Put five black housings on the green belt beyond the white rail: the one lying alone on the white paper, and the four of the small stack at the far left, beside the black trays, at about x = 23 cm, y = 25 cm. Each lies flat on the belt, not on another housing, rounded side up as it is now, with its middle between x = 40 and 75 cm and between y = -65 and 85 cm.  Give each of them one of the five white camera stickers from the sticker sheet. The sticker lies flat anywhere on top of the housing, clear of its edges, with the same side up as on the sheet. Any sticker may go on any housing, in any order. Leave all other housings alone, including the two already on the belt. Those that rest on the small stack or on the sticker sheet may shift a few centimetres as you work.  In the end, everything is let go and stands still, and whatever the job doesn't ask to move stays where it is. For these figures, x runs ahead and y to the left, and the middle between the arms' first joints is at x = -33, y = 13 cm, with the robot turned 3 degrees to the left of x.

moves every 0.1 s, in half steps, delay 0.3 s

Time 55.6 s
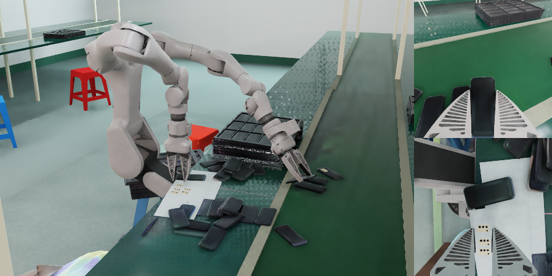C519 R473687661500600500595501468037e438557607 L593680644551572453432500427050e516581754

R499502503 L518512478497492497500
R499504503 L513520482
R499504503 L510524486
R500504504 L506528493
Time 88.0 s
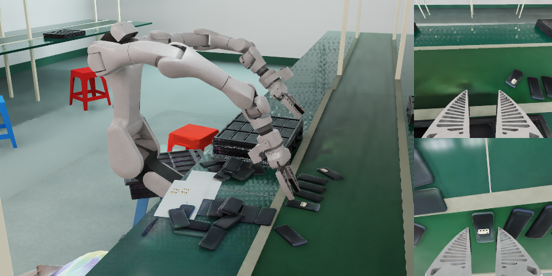C519 R577686625541588478549499587056e468572632 L608649745565570471459500409060e497565829

R439482519511528502492
R437482520511528502492e472478470
R437484520510528503493e472482472
R434490517510530505500
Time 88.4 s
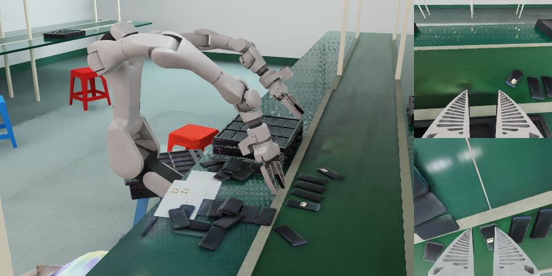C519 R564683628534591477565495576043e464563627 L608649745565570471459500409060e497565829

R434490517510530505500
R436488518510530503500
R434490518510528503500
R435492520511528502500
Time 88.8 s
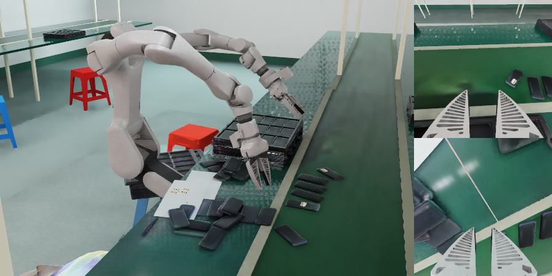C519 R551681633527594477579492561034e459559622 L608649745565570471459500409060e497565829

R434494518511528502500
R434494518510528503500
R435494520510530505500e476506477
R435494520510530505500e474510478
